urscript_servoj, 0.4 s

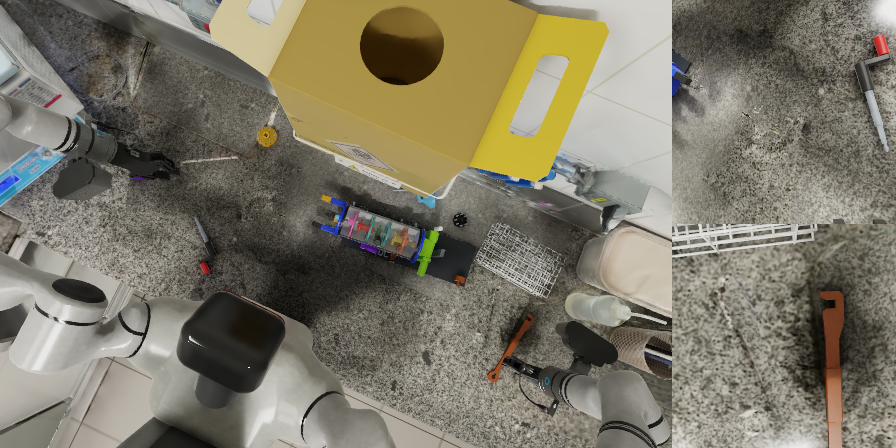R joints -125 -26 -24 -74 -24 -52 -212, 170 -538 62, -9 2 -100, -18 -98 0, 28. L joints -4 -45 84 95 65 90 -47, 249 320 148, 9 -41 -91, -59 71 -38, 22. Camera 216 -84 933, 10 4 -99, 41 -91 0
servoj([-2.1854, -0.4584, -0.4170, -1.2839, -0.4184, -0.9004, -3.7005]) # right
rq_move(141) # right
servoj([-0.0728, -0.7783, 1.4598, 1.6554, 1.1388, 1.5707, -0.8246]) # left
rq_move(164) # left

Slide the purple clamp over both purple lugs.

rq_move(138) # right
servoj([-0.0938, -0.7345, 1.4841, 1.5601, 1.2116, 1.6335, -0.6732]) # left
rq_move(163) # left
